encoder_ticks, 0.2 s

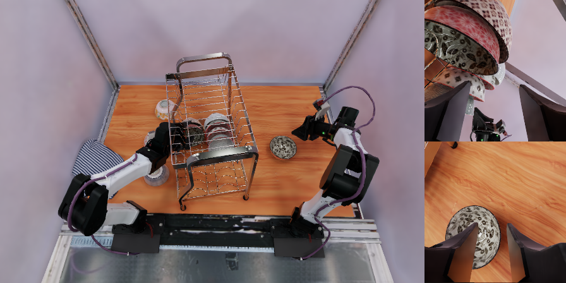R joints -25 95 61 -22 -56 -32, 378 -337 124, 63 62 -46, 55 -78 -29, 35. L joints -29 73 37 4 -12 -114, 348 119 159, 83 -21 -52, 56 16 81, 65. Camera -178 -5 961, 51 3 -86, 3 -100 -2
1759,3125,2736,1797,1406,1680,35,1720,2874,2469,2094,1907,747,65

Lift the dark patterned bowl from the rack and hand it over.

1759,3125,2736,1797,1406,1680,36,1744,2921,2481,2133,1933,762,31
